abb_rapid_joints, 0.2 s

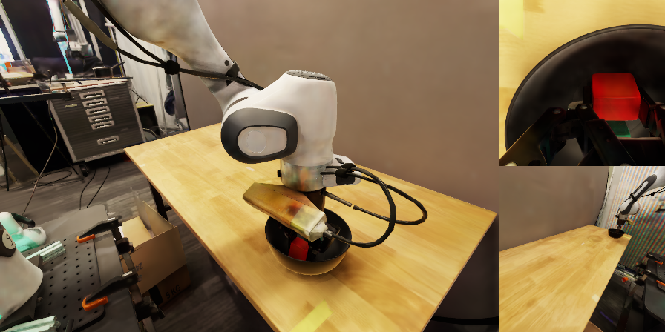R joints -19 32 -7 -116 7 148 -42, 539 -263 24, 0 0 -100, -20 98 0, 40. Camera 264 -534 417, 46 76 -45, 84 -54 -6
MoveAbsJ [-19.1,31.7,-6.7,-116.2,6.9,147.9,-42.1], vmax, fine, tool0;
g_MoveTo 40.1;

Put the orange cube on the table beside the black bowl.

MoveAbsJ [-19.0,31.0,-6.8,-116.6,6.8,147.5,-42.0], vmax, fine, tool0;
g_MoveTo 0.0;
